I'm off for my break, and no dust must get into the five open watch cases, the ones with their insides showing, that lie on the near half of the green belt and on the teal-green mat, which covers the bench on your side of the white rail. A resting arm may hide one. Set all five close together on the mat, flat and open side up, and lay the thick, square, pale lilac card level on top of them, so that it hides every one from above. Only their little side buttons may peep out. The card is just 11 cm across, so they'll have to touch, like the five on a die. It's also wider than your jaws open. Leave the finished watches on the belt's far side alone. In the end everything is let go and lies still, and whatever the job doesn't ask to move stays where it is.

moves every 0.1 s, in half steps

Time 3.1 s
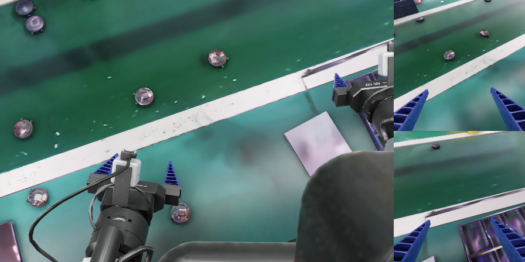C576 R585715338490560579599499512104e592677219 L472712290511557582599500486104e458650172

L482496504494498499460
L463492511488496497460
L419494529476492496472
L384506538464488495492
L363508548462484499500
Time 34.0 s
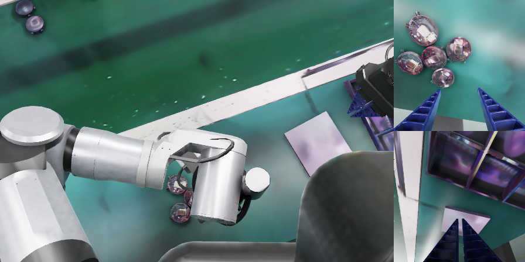C576 R581726315472596490563510423008e626644267 L515728273506600503569494572069e444648277

R494538459472548498500 L605484562502402478516
R497532472482528498500 L601490561498402478500
R499518488492512499500 L599498561494402475500
R501508494 L599504559493404471500
L590512552490414473500
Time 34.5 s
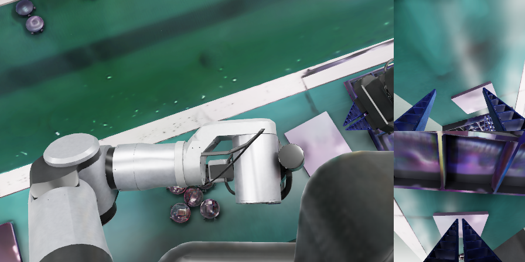C576 R580731311471595485548501412008e625647266 L541727289523597513485491598078e457661271

L580518545488424475500
L553524533489448483500
L533528517493470489500
L513516509496484496500
L506504501
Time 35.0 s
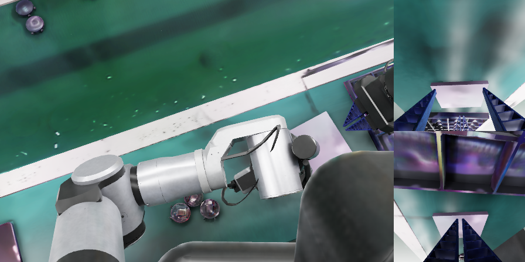C576 R580731311471595485547500412008e625647266 L551731295529594516452500588078e465668265

hold
hold
hold
R498508498 L504508500
R496518498 L506518501
R496522496 L506522501
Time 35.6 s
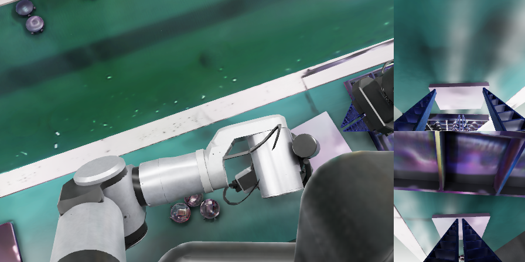C576 R580733310471594485547501412008e624648266 L552733295529594515452500587078e466668265

R498522496 L504522500
R498516496 L506516503e503492512
R494510495 L508510503e504488518
R492504495 L507502509
R491502493 L509502507
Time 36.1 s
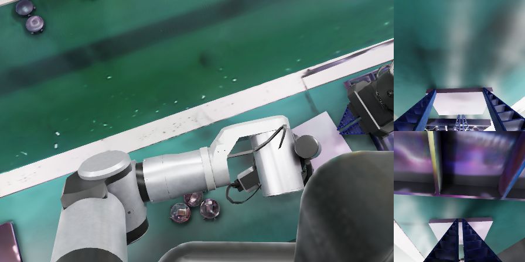C576 R578736310471595485547501412008e623649266 L553737296528595515452500587078e467667267

R492498495 L510496505
R495494493 L508490503
R495480493 L508476503
R494468495 L508462503e498482524
R494476497 L507470507e498482522
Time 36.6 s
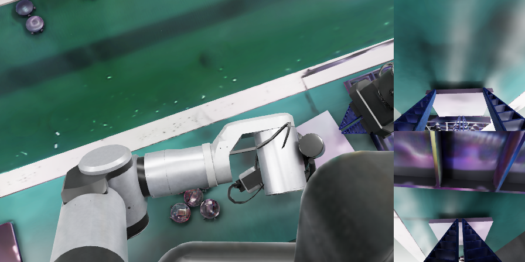C576 R579732310472595486547500412008e625648265 L553733295528595514451501587078e467665268

R494490497 L507486509
R492496495 L506494505
R492498495 L506494503
R492498495 L506494505
R492498495 L506494505
R494498495 L506494505
R494498495 L506494503
R494498495 L506494503
R494498495 L506494503
R494498495 L506494505
R494498495 L506494505
R494498495 L506496503
R483498490498502502500 L492494499500502498500
R469496485 L478492494500504498500
R439496468500506502500 L445492481502508498500
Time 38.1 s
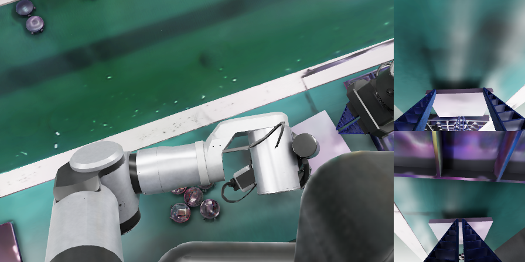C576 R575731308471595486544500410008e625648264 L549732295528595514454500589078e462664269

R416498456500510500500 L420492471502512498500
R406498447500510502500 L411494464500514500500
R406496449500510502500 L413492466500514498500
R406498449500510502500 L413494466500514498500
R404498449500508502500 L413496466500514498500
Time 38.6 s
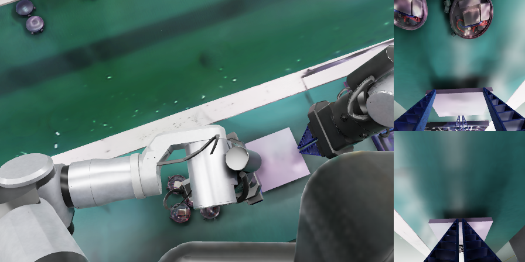C576 R552730297470595489533500406008e622654261 L525731287529595511465500594078e438658263

R406500449500510502500 L415496464500514498500
R404498449500510502500 L413496464498512498500
R404498449500510502500 L413496464498512498500
R404498451500510502500 L413498466500512498500e428446447
R404500451500510502500 L415498466500512498500e436442448
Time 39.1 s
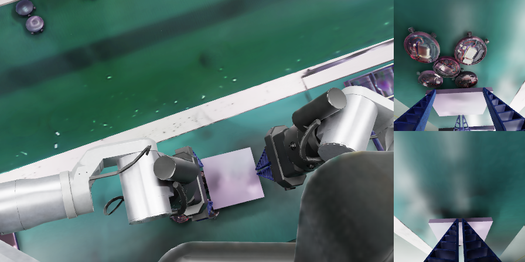C576 R529731285469595493522500402008e611662260 L501731278531595507476500597078e418645252

R404502451500510502500 L415500466500512498500
R414502454500510502500 L424500469500512498500
R424502457500508502500 L434502470498510500500
R446504471 L458504480498506498500
R464508481500502502500 L475508488
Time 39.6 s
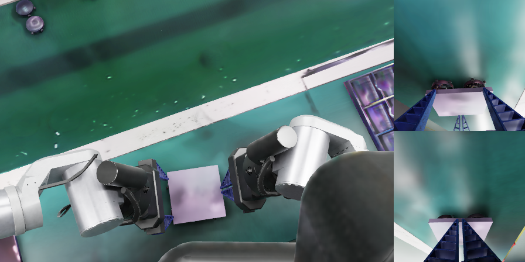C576 R512732277469595495515500401008e599669257 L483733272531595504485501599078e408631245

R483512492 L490510495
R492514495 L498514496
R502510498 L500508498
R506504499 L496502498
R504502500
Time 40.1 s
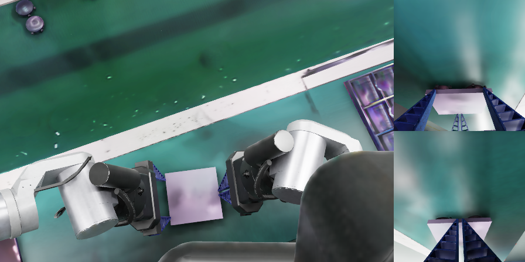C576 R511734275468595495514499401008e599670256 L482734272533594505485500599078e408630244

L496502496
L498504496
L498502496
L498502496
L498502496
L498502496
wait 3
R506498501 L494498499
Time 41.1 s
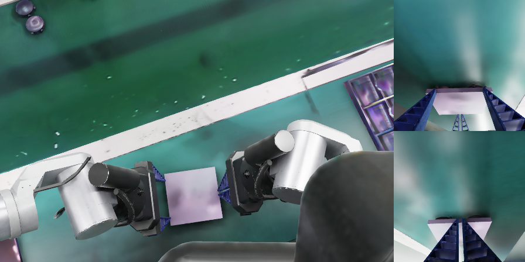C576 R511734276468595495514500401008e599669256 L482734271532594505485501599078e408629244

R512494501 L488494499
R516474503 L482476498
R518458504 L482460496
R524440506502500502540 L476442498
R529430509502500502540 L472432499
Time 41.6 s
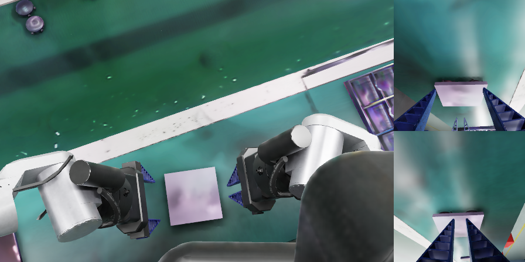C576 R517725276468595495514499401031e603668257 L476725270532595504484501599078e405619242

R527444508502500502540 L474446502
R521460508502500500539 L480462500
R512480503500500500527 L490480501
R502490504500500500512 L498492504
L504496502
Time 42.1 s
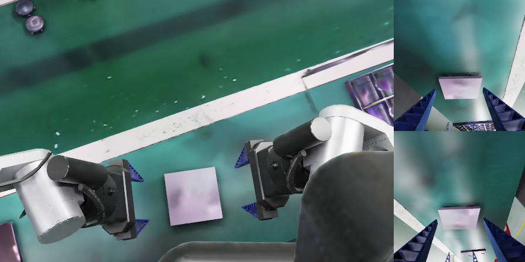C576 R521719277468595495515500401080e607666258 L472719269532595504484501599078e404610241

L504496502
L502498504
hold
hold
hold
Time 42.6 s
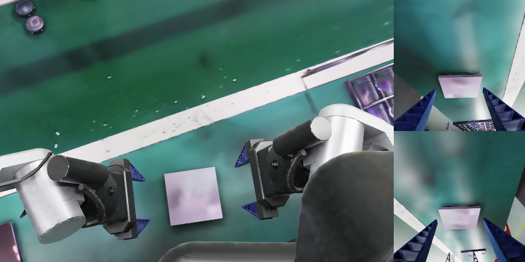C576 R521718277468595495514500401080e607665259 L473719270533594504485501599078e404609241

hold
hold
hold
hold
hold
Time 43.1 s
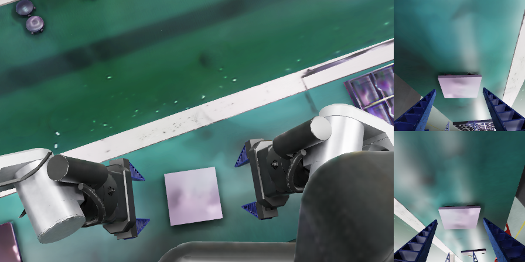C576 R521718277468595495514500401080e607665259 L473719270532594504485501599078e404609241

hold
hold
hold
hold
hold
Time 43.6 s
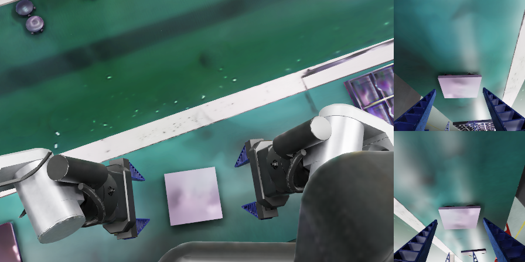C576 R521718277468595495514500401080e607665259 L473719270532594504485501599078e404609241

done
